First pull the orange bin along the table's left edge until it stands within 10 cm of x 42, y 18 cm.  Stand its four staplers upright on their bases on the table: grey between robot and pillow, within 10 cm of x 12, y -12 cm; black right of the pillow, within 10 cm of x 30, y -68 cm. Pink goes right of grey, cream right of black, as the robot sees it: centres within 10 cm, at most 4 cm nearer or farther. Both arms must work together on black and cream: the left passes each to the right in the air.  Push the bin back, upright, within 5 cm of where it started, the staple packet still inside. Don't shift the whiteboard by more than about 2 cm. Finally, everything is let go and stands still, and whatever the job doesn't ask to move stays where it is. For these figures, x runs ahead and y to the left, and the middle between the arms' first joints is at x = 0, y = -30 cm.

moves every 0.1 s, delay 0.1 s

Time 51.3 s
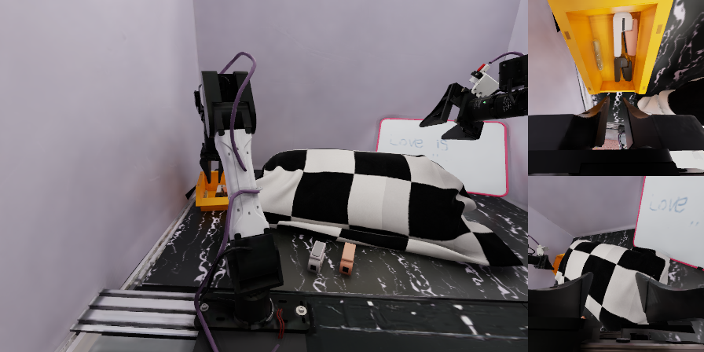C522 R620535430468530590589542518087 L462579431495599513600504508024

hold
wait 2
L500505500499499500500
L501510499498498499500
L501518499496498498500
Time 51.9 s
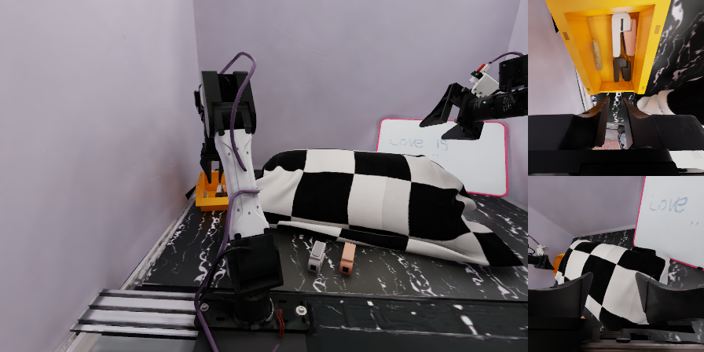C522 R620535430468530590589542518087 L462579431496599513600503508024

L501526499494498498500
L501531499493498497500
L500531499493498498500
L500521500495498498500
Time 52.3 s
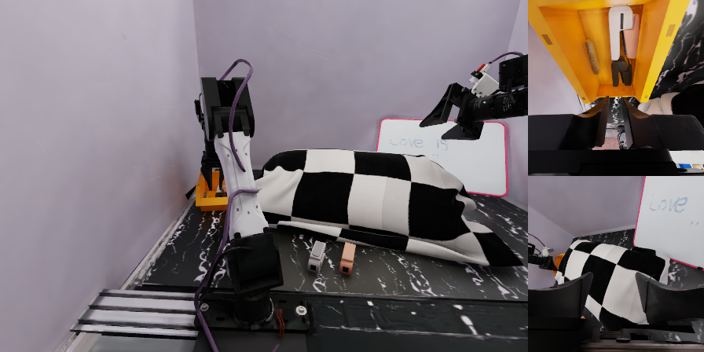C522 R620535430468530590589542518087 L463587430499600505600501508024

L500516501497498499500
L499512502498498500500
L499510502
L499508503499498500500
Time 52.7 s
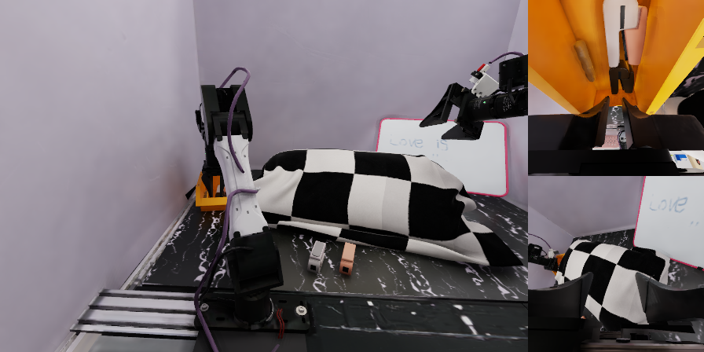C522 R620535430468530590589542518087 L463593429500600500600500508024

L498507503
L499508503499498500500
L499509503
L499508503499498500500
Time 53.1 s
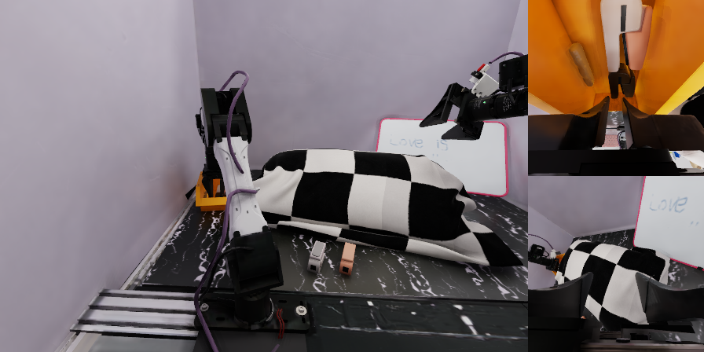C522 R620535430468530590589542518087 L463595429501600498600499508024

L498507503
L498504504
L499501503
L499500503
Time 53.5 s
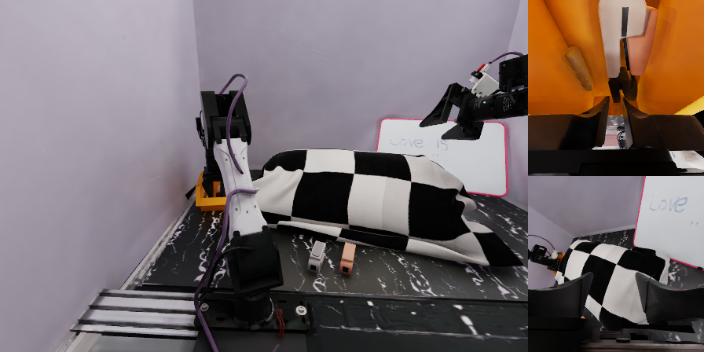C522 R620535430468530590589542518087 L463597429501600497600499508024

L499500502
L499500502
L499500502
L499500502
L498500502
L498500502
L498500502
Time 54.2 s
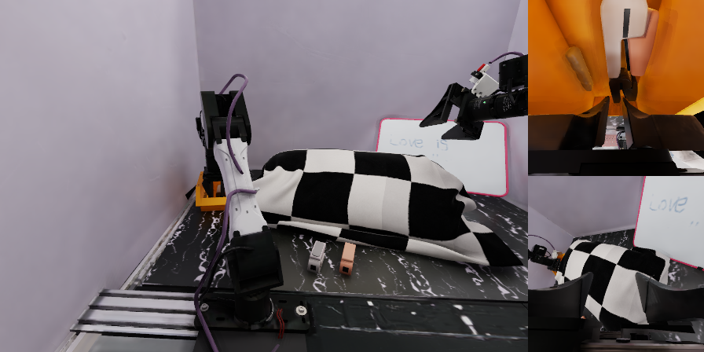C522 R620535430468530590589542518087 L463597430501600498600499510024

hold
hold
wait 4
L500500499500500500494
L500500499500500500494
